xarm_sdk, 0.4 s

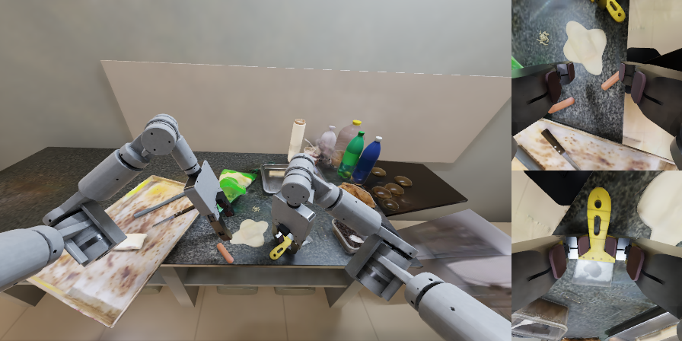R 475 -151 12, 4 -3 -100, 76 65 1, 33. L 503 89 111, 0 -34 -94, -100 0 0, 102. Base. Camera 61 1 725, 80 -2 -60, 0 -100 4
right.set_servo_cartesian([474.7, -151.0, 12.0, 179.2, 3.0, 130.5])
right.set_gripper_position(275)
left.set_servo_cartesian([503.5, 89.1, 110.9, -179.8, -19.7, -90.3])
left.set_gripper_position(848)
base.move(0.0, 0.0, 0.0)

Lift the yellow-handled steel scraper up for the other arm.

right.set_servo_cartesian([475.4, -156.8, 12.0, 179.3, 2.9, 134.0])
right.set_gripper_position(272)
left.set_servo_cartesian([503.7, 89.1, 111.0, -179.8, -19.5, -90.4])
left.set_gripper_position(842)
